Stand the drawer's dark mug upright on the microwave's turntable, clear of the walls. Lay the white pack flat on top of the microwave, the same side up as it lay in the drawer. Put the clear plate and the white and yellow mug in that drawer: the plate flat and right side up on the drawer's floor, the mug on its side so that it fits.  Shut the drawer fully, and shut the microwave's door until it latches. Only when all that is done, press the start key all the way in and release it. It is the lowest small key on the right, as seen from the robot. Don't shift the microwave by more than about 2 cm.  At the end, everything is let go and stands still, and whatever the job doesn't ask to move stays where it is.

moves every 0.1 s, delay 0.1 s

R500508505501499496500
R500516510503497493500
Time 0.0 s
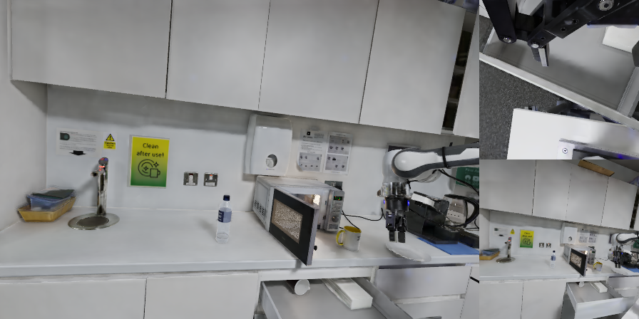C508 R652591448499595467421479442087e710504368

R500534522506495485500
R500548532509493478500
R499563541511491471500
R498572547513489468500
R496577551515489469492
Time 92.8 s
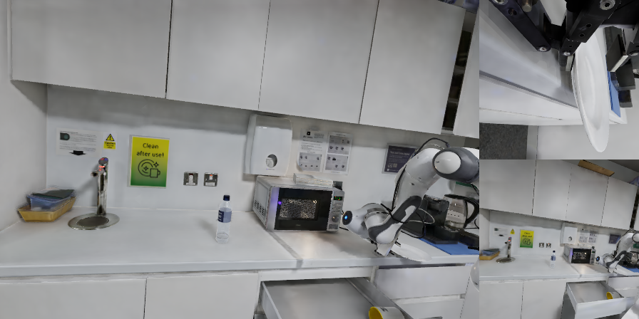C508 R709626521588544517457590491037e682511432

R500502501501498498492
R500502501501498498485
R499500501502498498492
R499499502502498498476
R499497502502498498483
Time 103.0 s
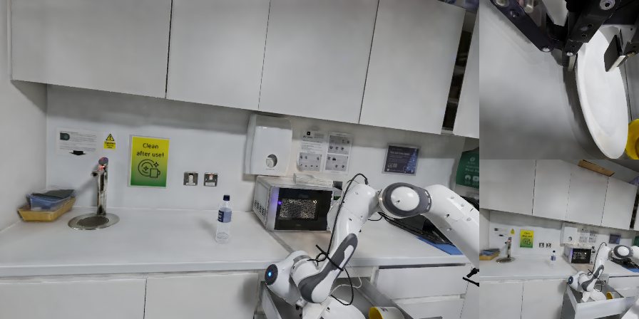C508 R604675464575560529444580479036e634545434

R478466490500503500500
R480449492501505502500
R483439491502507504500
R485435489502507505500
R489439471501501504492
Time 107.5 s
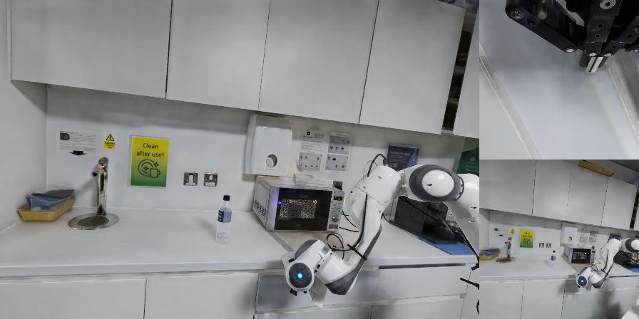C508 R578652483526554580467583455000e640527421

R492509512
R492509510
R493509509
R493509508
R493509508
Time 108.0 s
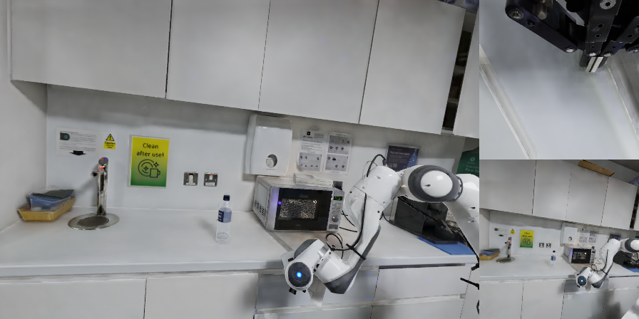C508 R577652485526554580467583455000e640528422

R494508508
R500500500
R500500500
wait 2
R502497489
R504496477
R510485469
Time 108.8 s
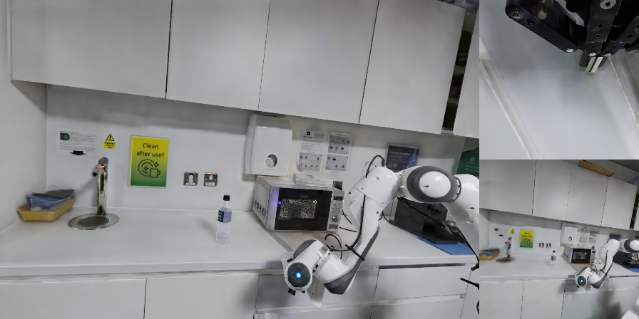C508 R577654485525555580467582454000e640528422

R518475463
R533452470
R545433479
R555419490502503499500
R562413497
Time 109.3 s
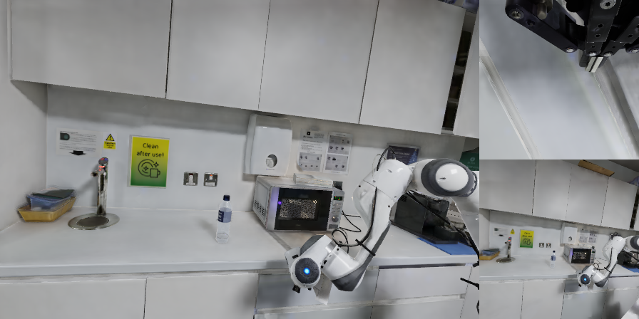C508 R579643478523555580467582454000e646520417

R566422512502502497500
R566433524503501496500
R564453541505501494500
R559469554506500492500
R553479563507499491500
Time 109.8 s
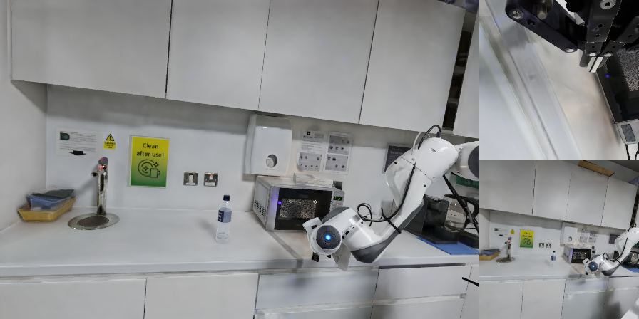C508 R598615490527548584470587460000e665506407

R549485567507498491500
R547486566505496492500
R546485565504495493500
R546483564502494494500
R546481563501492495500
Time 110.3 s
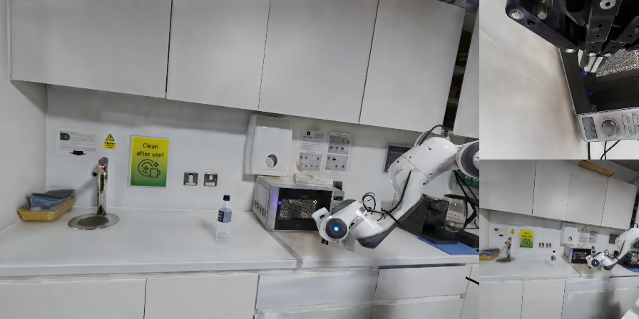C508 R616608519528537589482593467000e671505411

R546478562499491497500
R546477562498490497500
R544477558497490498500
R541479555496490498500
R529484542497492499500
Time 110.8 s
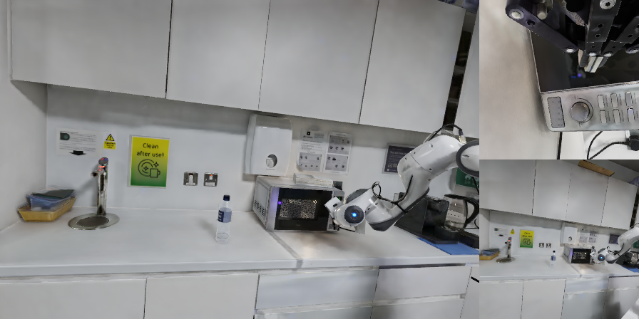C508 R636600545519536591491593465000e678504415

R519489531497493500500
R505496516498496500500
R496502506499497501500
R492505501
R492506499
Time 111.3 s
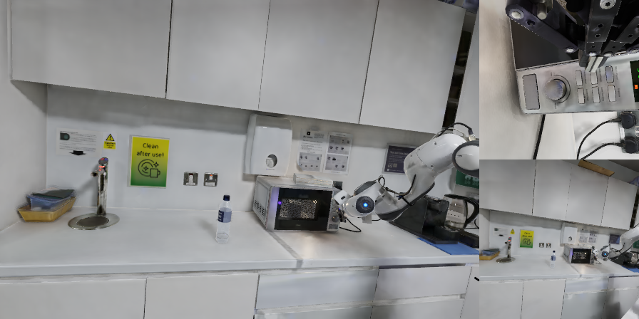C508 R644595555514538592496593463000e682504417

R492505499
R493504499
R493503499
R495502499
R497501500
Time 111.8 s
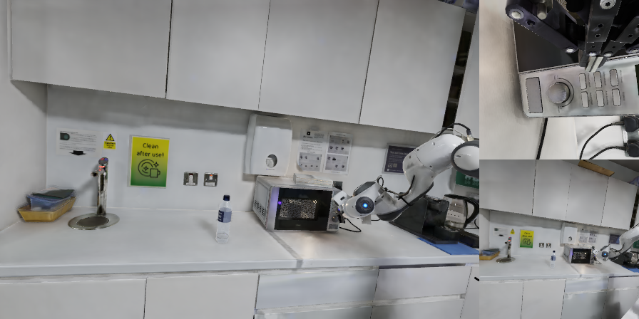C508 R643596555513538591495592462000e681504418

hold
hold
hold
hold
R509504506
R518508512
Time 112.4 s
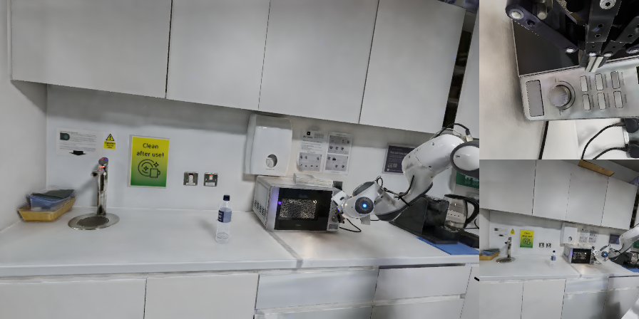C508 R642596555513538592494592462000e681504418

R530514521
R539518527
R534516527498501500500
R526513524
R512508521
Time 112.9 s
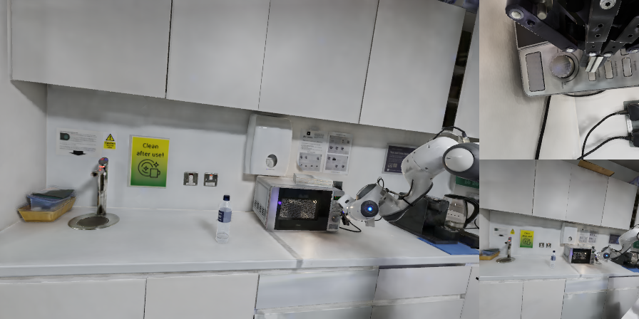C508 R653601561513538591495592462000e681506423

R503504519
R499502515
R499501513
R500501511
R502501509
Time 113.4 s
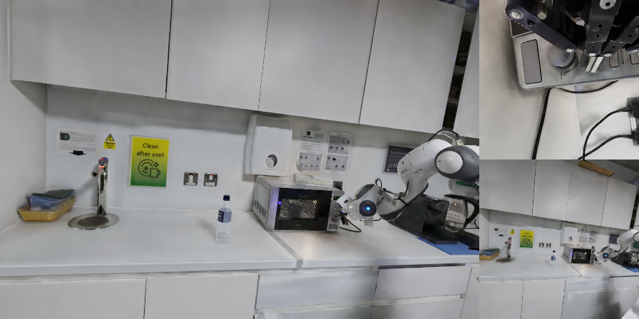C508 R653602567513539591494592462000e680508428

R502501509
R503500509
R504500507
R504500505
R505500503
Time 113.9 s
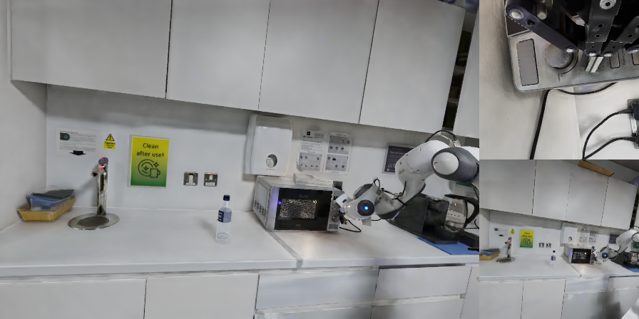C508 R653603569513538591494592462000e680510429

R505500503
R505500503
R505500503
R504500503
R503499502
R502499502
R501499502
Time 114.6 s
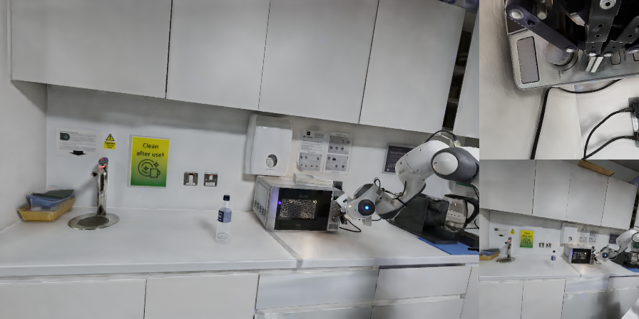C508 R654603570512539591494592461000e680510430

R501499502
R501499502
R501499502
R501499502
R501499502
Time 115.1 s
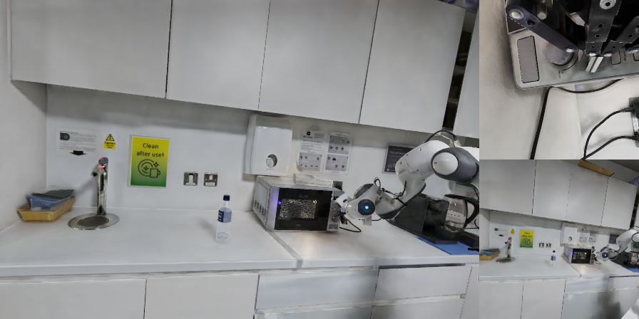C508 R654603570513539591494592461000e680510430

R501499502
R501499502
R501499502
R500499503
R500499505
R500499505
R500499505
R500499505
R500499505
R500499505
R500499505
R500499505
R500499505
R500499505
R500499505
R500499505
R500499505
R500499505
R503498492
R505498480
R507496470501500500517
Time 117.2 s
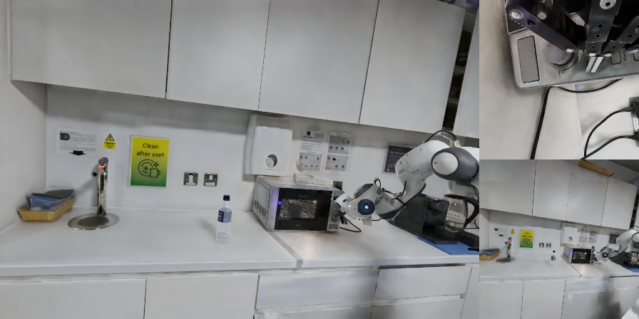C508 R654603570513540591494592461000e680509429

R509493461501500500517
R509489454501500500529
R509487451502500500520
R508486449502500500527
R507487449502499499518
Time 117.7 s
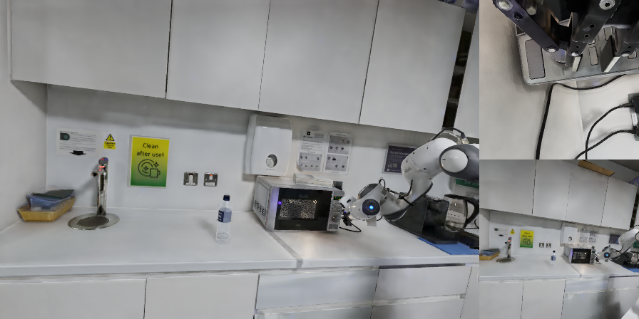C508 R656602563514541590494591460030e682507424

R506487449502499499530
R505488449502499499524
R505488449502499499530
R505489449502499499521
R505490451502499499524
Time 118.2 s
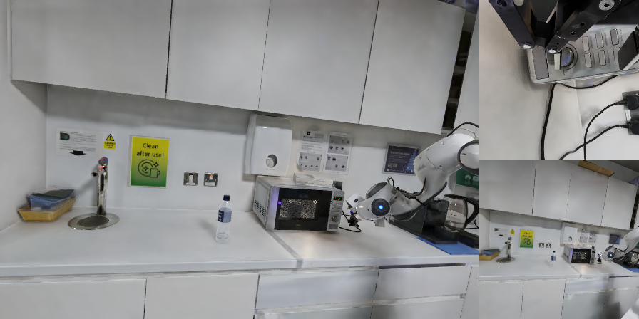C508 R659598552513540590493591460068e686502414

R505491453502500499515
R504494462502500499511
R502497469501500499506
R501500476
R500502480
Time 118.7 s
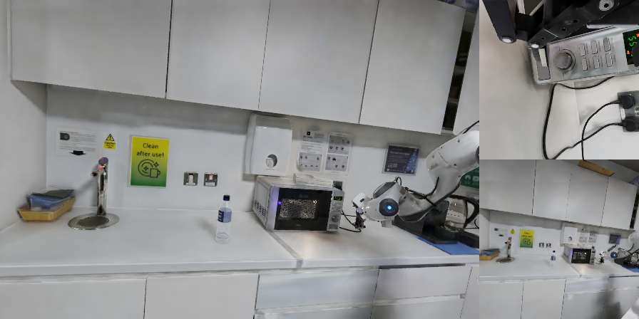C508 R660594544513540591494592461087e689500405

R499503482
R499503482
R499502483
R500501487
R501500492
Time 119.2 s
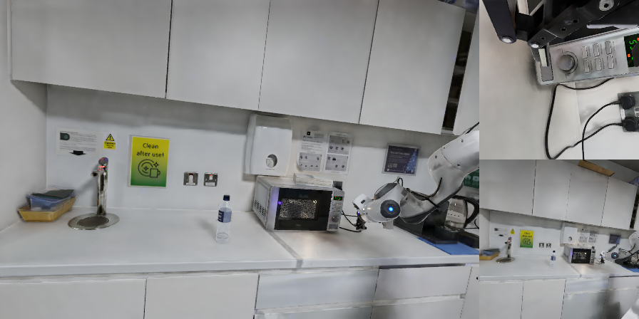C508 R660595540513539591494592461087e690500403

R501500497
hold
R500501502
R499502503
R499502503
R499502503
R499502503
R499502503
R499502503
R499502503
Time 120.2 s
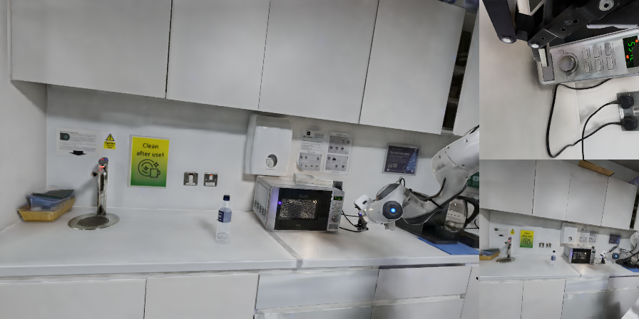C508 R660595538513539591494592461087e691499401

R499501503
R499500503
R499499502
hold
hold
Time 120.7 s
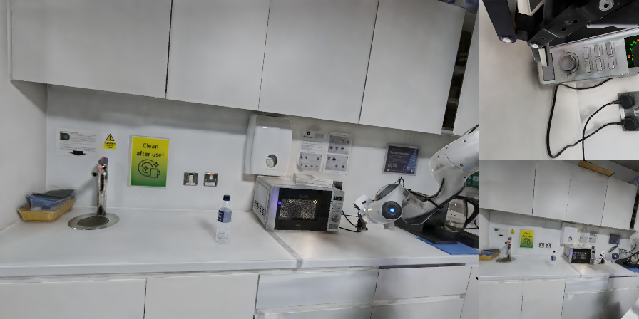C508 R660595539514539591495592461087e691500402

hold
hold
hold
hold
hold
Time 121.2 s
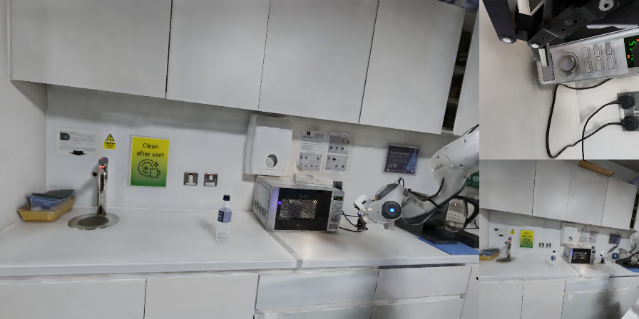C508 R660595539514539591495592461087e690500402

hold
hold
hold
hold
hold
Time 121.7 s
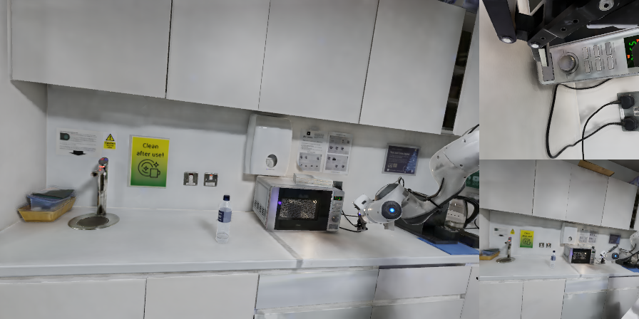C508 R660595539514539591495592461087e690500402

hold
hold
hold
hold
hold
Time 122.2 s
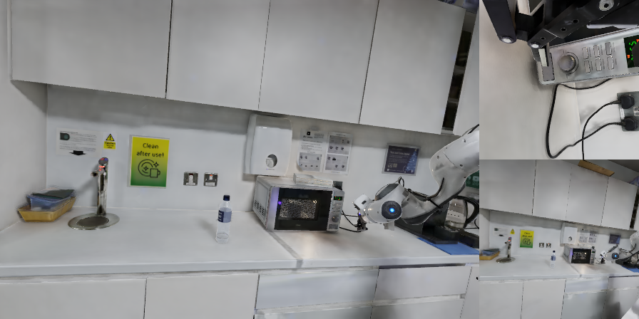C508 R660595539514539591495592461087e690500402

done
